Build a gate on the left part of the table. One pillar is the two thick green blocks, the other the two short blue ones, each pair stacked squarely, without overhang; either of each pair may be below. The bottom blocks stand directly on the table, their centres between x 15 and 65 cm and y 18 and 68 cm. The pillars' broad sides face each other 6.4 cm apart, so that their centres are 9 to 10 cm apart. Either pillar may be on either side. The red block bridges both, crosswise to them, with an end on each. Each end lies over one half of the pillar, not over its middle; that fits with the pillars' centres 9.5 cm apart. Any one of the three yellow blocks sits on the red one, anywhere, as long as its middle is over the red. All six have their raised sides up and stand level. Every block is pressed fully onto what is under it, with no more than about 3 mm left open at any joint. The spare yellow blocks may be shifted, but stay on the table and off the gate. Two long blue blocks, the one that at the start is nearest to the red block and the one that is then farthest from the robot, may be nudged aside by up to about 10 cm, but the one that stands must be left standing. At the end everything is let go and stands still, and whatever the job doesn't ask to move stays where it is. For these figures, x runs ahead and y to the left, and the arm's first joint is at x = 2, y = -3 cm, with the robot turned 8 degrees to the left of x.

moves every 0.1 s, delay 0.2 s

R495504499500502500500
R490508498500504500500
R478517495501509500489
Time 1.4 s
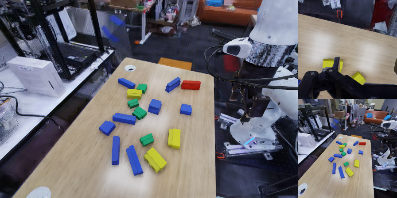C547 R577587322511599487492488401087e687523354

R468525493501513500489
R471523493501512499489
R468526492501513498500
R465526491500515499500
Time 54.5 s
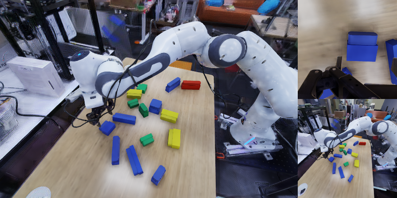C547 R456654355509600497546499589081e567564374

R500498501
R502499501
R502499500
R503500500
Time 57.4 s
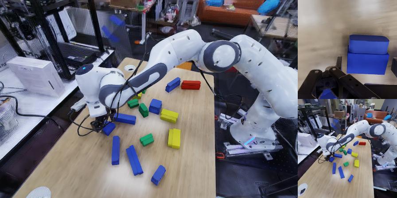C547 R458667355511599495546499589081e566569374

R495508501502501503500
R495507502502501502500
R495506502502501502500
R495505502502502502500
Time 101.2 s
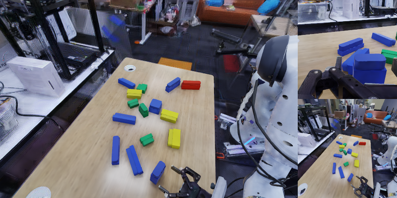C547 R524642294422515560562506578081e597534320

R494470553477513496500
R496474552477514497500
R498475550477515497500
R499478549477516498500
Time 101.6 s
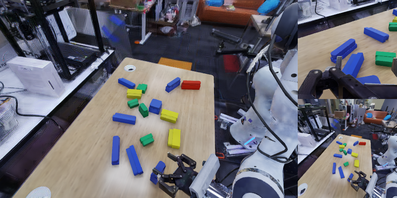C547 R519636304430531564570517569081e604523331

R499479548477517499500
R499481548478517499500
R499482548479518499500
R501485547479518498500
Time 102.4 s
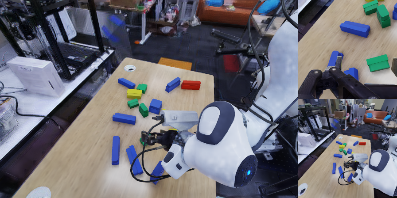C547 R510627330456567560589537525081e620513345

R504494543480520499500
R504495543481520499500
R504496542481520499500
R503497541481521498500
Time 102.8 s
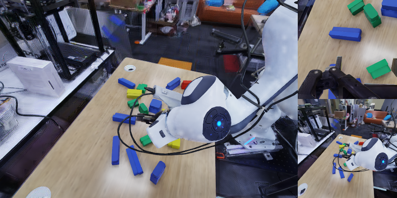C547 R508626342468579553592538498081e622512349

R502498540481521498500
R501499539482521498500
R500500538482521499500
R499503537482521498500
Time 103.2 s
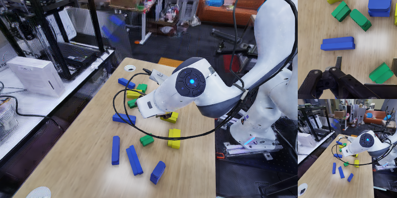C547 R508627355480589542590533471081e623512352

R498505536482521498500
R496507535482522498500
R494510534482522497500
R492513534482522497500
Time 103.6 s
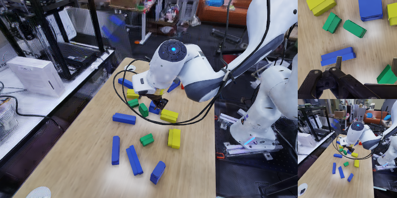C547 R507627366489595529581525447081e622512355

R491515534482522496500
R491517532483521495500
R491518530483520494500
R493522523486517494500
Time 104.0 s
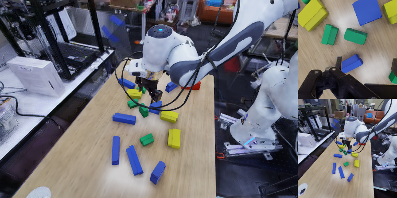C547 R505629378494599514567514427081e617514359

R494527517488514495500
R496532508491509496500
R499533501493505497500
R499530498495503498500
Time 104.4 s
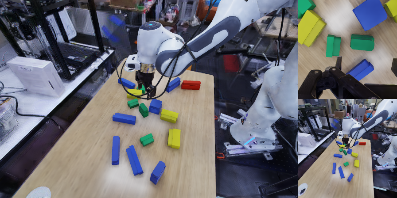C547 R503636385499600504554503416081e610516362

R498520497496502499500
R499517497497501499500
R499514497497501499500
R499514497497501500500
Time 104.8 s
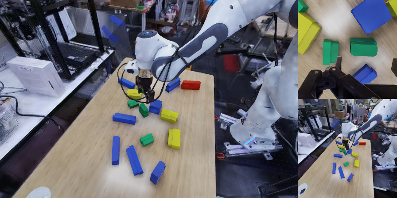C547 R503643385501600502553501415081e605519364

R499514497497501500500
R500514497497501500500
R501511497497501499500
R502511497497501499500
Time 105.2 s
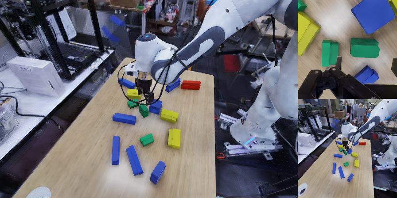C547 R502646385500600502553501415081e603520364

R502511497497501499500
R501510497
R501508498
R501506498
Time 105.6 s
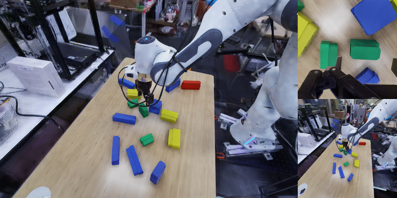C547 R502649385501600501553500415081e602520365

R501504498
R501504498
R501503497
R501503498
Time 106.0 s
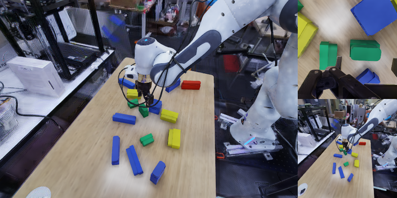C547 R503649385501600501553500415081e601521365

R500502498
R500502498
R500501498
R499500498
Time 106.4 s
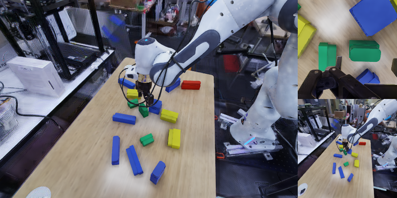C547 R503650385501600499552499415081e601521365

hold
hold
hold
hold
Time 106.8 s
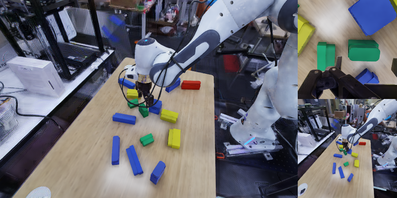C547 R503650385501600499553498415081e601521365

hold
R501504500
R501508500
R501517500
R501524500501500501500
R500529500
R501530500
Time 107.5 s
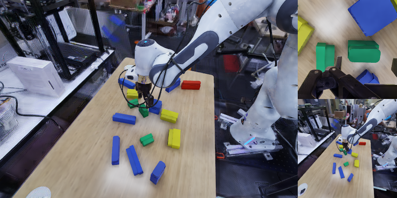C547 R503653385502600499553498415081e599522366

R503523500
R504518500
R504513500
R503510500
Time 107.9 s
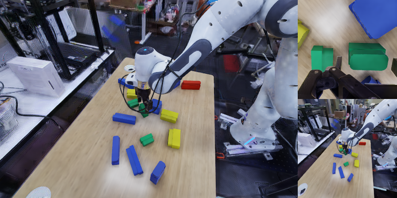C547 R502661385501600498552498415081e595525367

R503510500
R503510500
R504510500
R504508501
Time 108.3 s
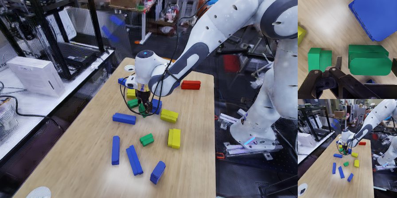C547 R502664385501600498552498415081e593526367

R504507501
R503506501
R503504501
R503503501
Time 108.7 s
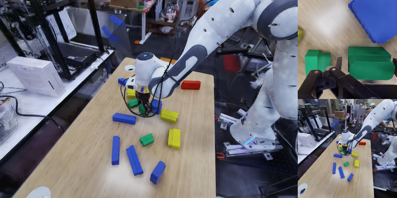C547 R502667384501600498552498415081e592527368

R503501501
R503501501
R504500501
R504500501
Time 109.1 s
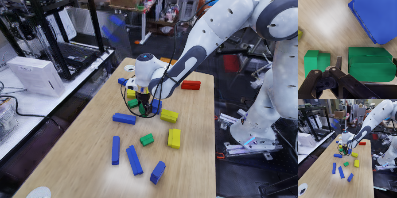C547 R502667384501600498552498415081e592528368

R504500501
R503499501
R502498500
R502497500
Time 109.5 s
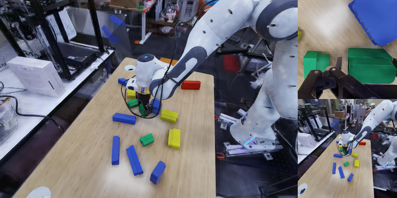C547 R503668385501600499553499415081e592528368

R501497500
R501497500
R501497500
R501497500
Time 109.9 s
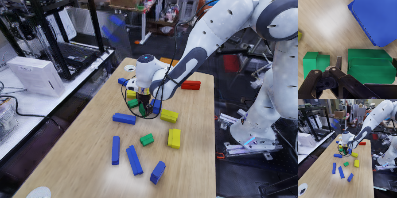C547 R503668385501600500553499415081e592528368

R501497500
R502498500
hold
hold
hold
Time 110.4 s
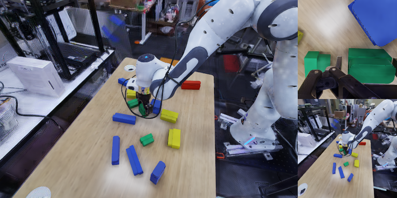C547 R503667385501600500553499415081e592527367

hold
hold
hold
R499500500500500500460
R499500500500500500460
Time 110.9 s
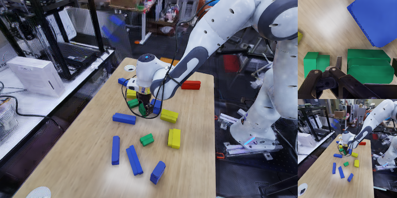C547 R503667385501600500553499415081e593527367

R499500500500500500460
R499500500500500500460
R499500500500500500460
R499500500500500500460
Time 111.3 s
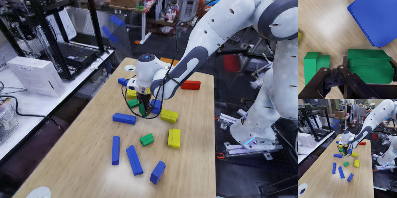C547 R503667385501600500553499415063e593527367

R499500500500500500460
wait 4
R499495500
R499491500
R499478500
R500468500
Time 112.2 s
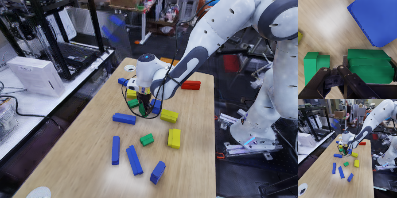C547 R503667385500600500553500415063e593526367

R502455499
R502445499
R504442494499502499490
R504442490499503499490
